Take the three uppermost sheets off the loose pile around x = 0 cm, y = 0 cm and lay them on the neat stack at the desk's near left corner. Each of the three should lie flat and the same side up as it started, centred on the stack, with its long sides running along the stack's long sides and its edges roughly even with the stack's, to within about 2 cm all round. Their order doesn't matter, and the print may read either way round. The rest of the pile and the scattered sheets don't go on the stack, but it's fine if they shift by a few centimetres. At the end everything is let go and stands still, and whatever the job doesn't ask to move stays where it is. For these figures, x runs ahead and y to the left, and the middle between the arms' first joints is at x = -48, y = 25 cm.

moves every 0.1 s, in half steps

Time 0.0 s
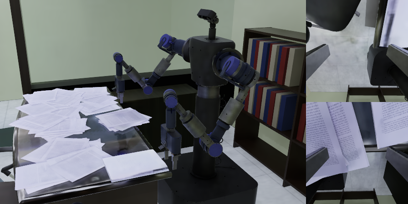C521 R441702799499600499469501595090e493688825 L523702576501600501465499594089e577689589

L488502509e496498503
L456506538503502504500e482496513
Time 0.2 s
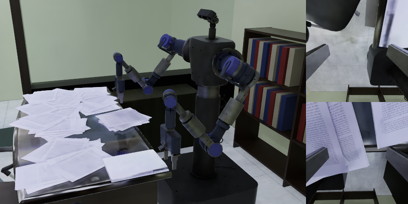C521 R441702798499600499469501595090e493688825 L522703576502600501465500594089e577689589

R504502500 L418508574505506507500e466492525
L386510615508508511500e449486534
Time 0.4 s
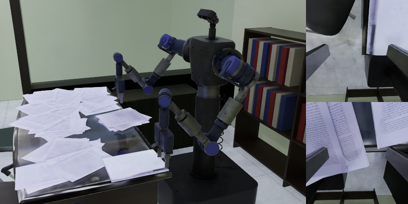C521 R441702798499600499469501595090e493688825 L511704586498600504468496595089e572687593

L365510656511510513500e437480543
L358506695514510512500e425470552
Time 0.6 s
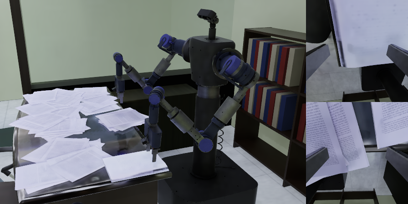C521 R441702798499600499469501595090e493688825 L495705605494599508471490595089e565685597

L362502728515510510500e419462560
L378498753516508509500e417454568
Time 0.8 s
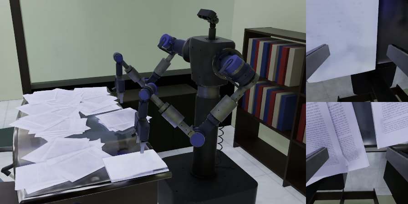C521 R441702798499600499469501595090e493688825 L481706630491598514474484595089e556681604

L401496765517504507500e418446574
L425498767515502506500e423440576
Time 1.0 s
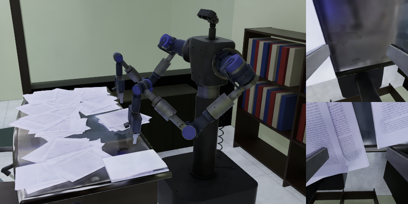C521 R441702798499600499469501595090e493688825 L471706659489597521474477594089e547675612

L449500757512498502500e429434579
L469504737511492501500e435430581
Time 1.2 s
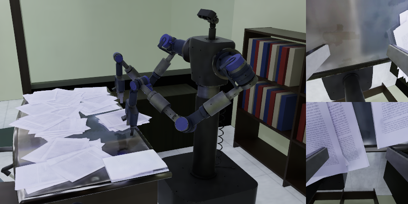C521 R441702798499600499469501595090e493688825 L467707680488596524473473593089e541669618

L480506709508488502500e446430577
L487510676506486501500e457430574
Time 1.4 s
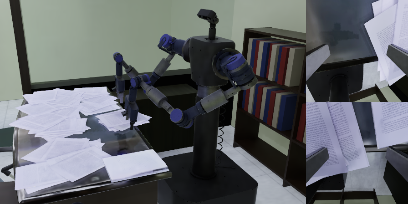C521 R441702798499600499469501595090e493688825 L464708702487595527468470590089e535662626

L487510644505484503500e467436568
L485508613503484504500e474442559
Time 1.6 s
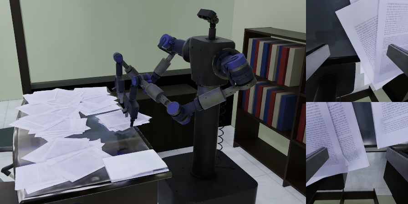C521 R441702798499600499469501595090e493688825 L462710721484595528461468586089e531654635

L487506586503486504500e482452549
L488504559503490504500e490466535
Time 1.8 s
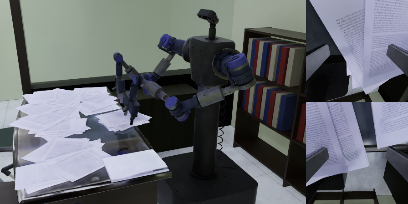C521 R441702798499600499469501595090e493688825 L461710729481594528457467584089e529649639

L493502533501494503500e496482520
L499498513e500494509
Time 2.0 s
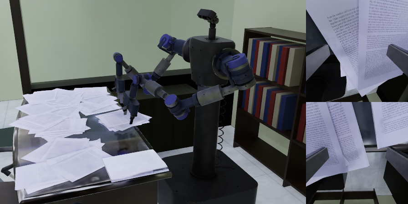C521 R441702798499600499469501595090e493688825 L460711731480594528456466583089e529648641

L502498505
L500500504
hold
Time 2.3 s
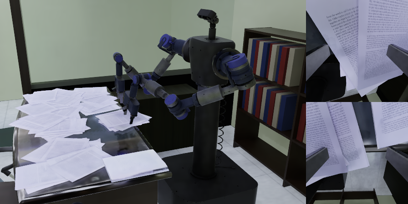C521 R441702798499600499469501595090e493688825 L460711731480594527456466583089e529647641

hold
hold
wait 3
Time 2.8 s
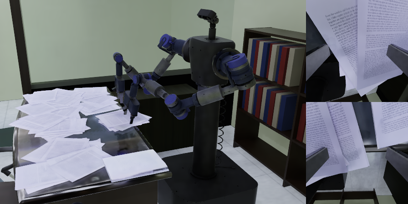C521 R441702798499600499469501595090e493688825 L460710732480594528456466583089e529647641

L501504503500502500460
L501510507500504500460
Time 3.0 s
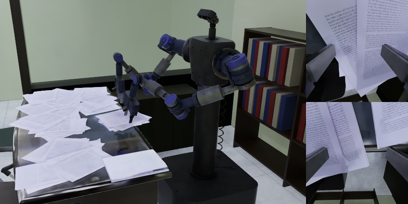C521 R441702798499600499469501595090e493688825 L460711732480594528456466583062e529647642

L500512509500502500460
L500512509500500500469e490484494
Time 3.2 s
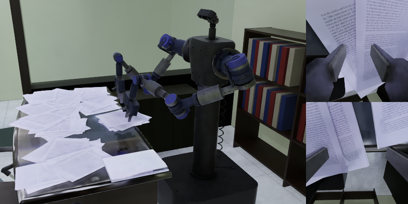C521 R441702798499600499469501595090e493688825 L460712734480594528457466584033e529647643

L502512508500500500486e486480492
L497510505
